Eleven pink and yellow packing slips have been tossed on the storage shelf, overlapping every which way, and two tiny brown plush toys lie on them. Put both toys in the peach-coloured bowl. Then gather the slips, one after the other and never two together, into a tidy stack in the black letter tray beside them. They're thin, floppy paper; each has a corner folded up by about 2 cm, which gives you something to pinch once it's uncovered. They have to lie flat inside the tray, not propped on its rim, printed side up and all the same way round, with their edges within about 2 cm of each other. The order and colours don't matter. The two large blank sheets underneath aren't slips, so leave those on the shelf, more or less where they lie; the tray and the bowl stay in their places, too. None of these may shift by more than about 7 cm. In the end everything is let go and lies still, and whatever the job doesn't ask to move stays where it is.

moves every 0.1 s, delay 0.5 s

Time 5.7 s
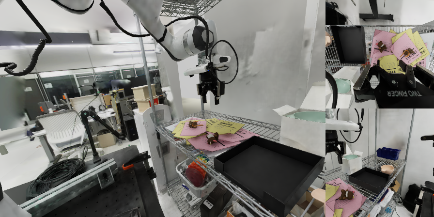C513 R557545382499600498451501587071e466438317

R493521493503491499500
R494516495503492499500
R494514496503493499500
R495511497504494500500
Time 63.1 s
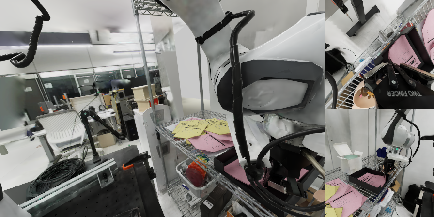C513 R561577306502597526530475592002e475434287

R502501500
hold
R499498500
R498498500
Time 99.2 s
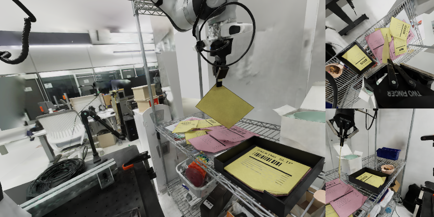C513 R565517368502597524521476595002e457421305

R511505473503504500498
R511507471503501500498
R511510466503500499498
R510508474503499499498
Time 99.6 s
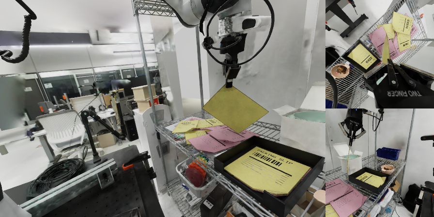C513 R568518358503597524528476593002e458421303

R507514474504499499498
R503519475504499499498
R501525471503499499498
R501521478503499499498
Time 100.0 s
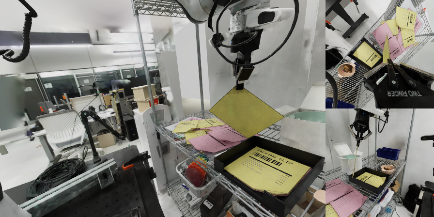C513 R571520347503597524532477592002e459421300

R500523478503498498498
R499525478503498498498
R497530474503499498498
R498525480503499499498
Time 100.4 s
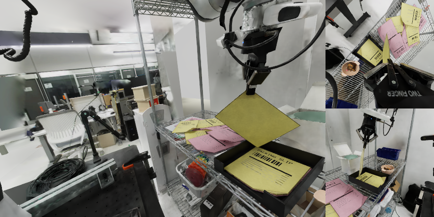C513 R572525337503597524532476592002e460421297

R497527480503499499498
R497529481503499498498
R497535478503499498498
R499529484502499498498
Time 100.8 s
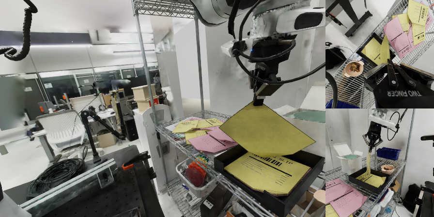C513 R571532329503597524531476592002e461421295

R499533484
R500535486502499498498
R500540484503499498498
R502533489503499498498
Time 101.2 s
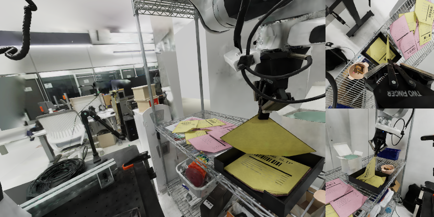C513 R568540321502597525531476592002e462421293

R503536490503500498498
R504539491503500498498
R504539493503500498498
R504540494502499498498
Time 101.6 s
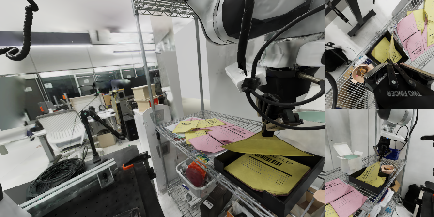C513 R566549314502597524531476592002e464422292

R506536496502499498498
R507531498502499498498
R508524500503500498498
R509520501503500498498
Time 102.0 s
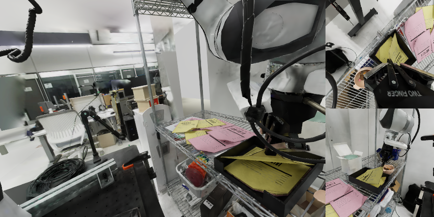C513 R564559309502597525532476592002e467426291

R511517502503500497498
R511516503503500497498
R511515503502500497498
R511515503502500498498
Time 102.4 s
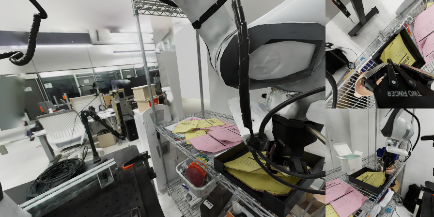C513 R562569307501597524531476592002e471430290

R511515503502499498498
R511515503503499498498
R512512504503500498498
R513509504503500498498
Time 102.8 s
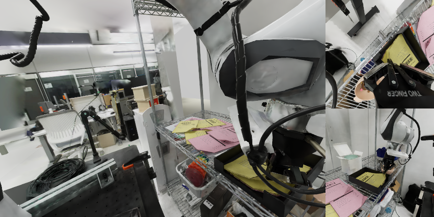C513 R562572306502597525531476592002e472431290

R514507504503500498498
R514505505503500498498
R514505505503500498498
R513505505503500498498
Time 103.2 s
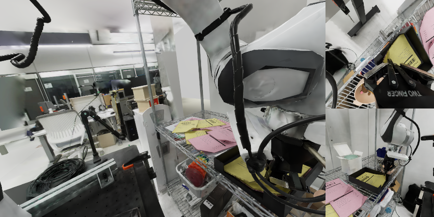C513 R561575306502597524531476592002e473432290

R511506504
R508505502
R505503501
R502501500
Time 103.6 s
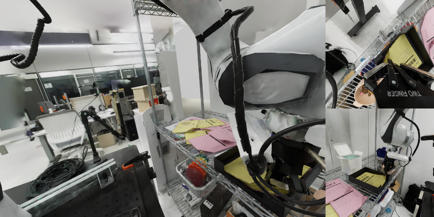C513 R562575306502597525531475592002e474434289

hold
R499498500
R498498500
R498498500
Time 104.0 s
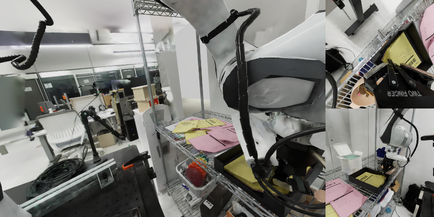C513 R565577307503596527531473591002e475435289

R498498500
R498498500
R498498500
R498498500
R498498500
R498498500
R498498500
R498498500
R498499500
R497499500
R497500500
R497500500499500500540
R498500500499500500540
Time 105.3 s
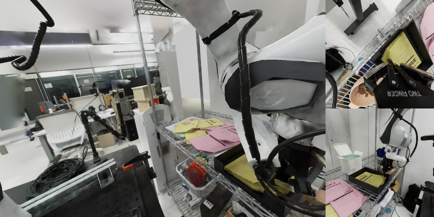C513 R565577307504596527531473591002e476436289

R499500500499500500540
R500500499499500500532
R501500499499500500523
R501500498499500500514
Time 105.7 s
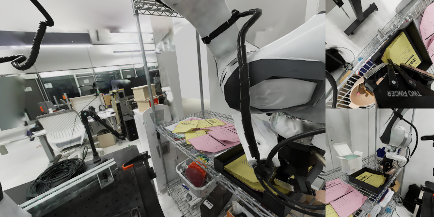C513 R565577307503596527531473591008e475435289

R501500498499500500505
R501500498
R500483498
R500466499
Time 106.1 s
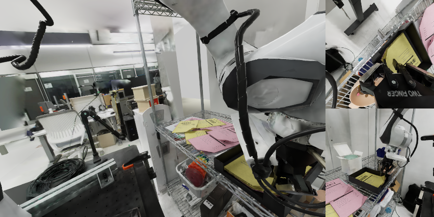C513 R564576308503596527530473591042e475435289

R499449509500503500500
R496439521500505500500
R493451534500506501511
R491469543500506501511
